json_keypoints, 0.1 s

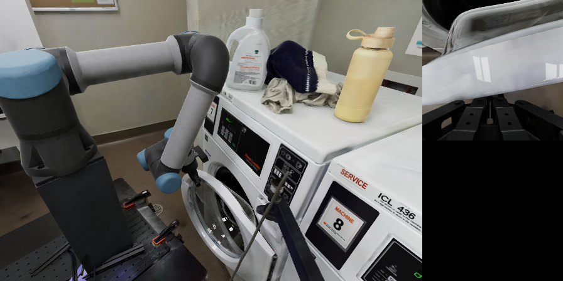R 423 10 -373, 26 -9 -96, -32 -95 0, 1. Camera -44 -546 314, 60 60 -53, 71 -71 0
{"arm": {"points": [391.5, 20.7, -257.3, 426.2, 19.9, -372.7, 419.4, -0.3, -372.6]}}

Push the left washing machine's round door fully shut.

{"arm": {"points": [404.3, 20.2, -258.3, 444.1, 17.8, -371.9, 437.9, -1.2, -371.9]}}
